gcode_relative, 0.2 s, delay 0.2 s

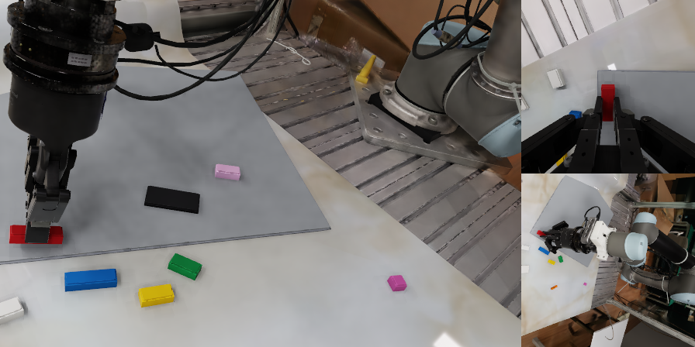R 679 -49 32, 19 8 -98, -39 -91 -14, 15. Camera 833 290 427, -65 -45 -61, -70 67 25

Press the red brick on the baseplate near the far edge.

G91 G1 X0.4 Y-0.8 Z-0.4 A0.0 B0.0 C0.0 S0.3
